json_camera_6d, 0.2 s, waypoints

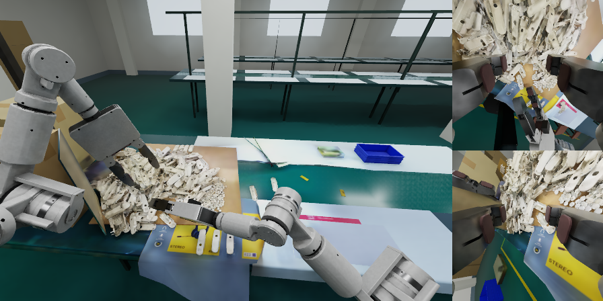R -228 218 704, -73 9 68, 62 50 60, 101. L -333 90 748, 20 68 71, 77 -56 31, 101. Base. Camera 662, 0 -83 -55
{"right": {"position": [-0.228, 0.218, 0.704], "rotation": [0.287, -0.861, 0.421, 0.619, 0.502, 0.604], "gripper": 0.101}, "left": {"position": [-0.333, 0.090, 0.748], "rotation": [-0.605, -0.484, 0.632, 0.770, -0.557, 0.311], "gripper": 0.101}, "base": [0.000, 0.000, 0.000]}

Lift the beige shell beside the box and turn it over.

{"right": {"position": [-0.223, 0.222, 0.706], "rotation": [0.185, -0.939, 0.291, 0.658, 0.338, 0.673], "gripper": 0.101}, "left": {"position": [-0.333, 0.091, 0.748], "rotation": [-0.606, -0.484, 0.631, 0.770, -0.557, 0.312], "gripper": 0.101}, "base": [0.000, 0.000, 0.000]}
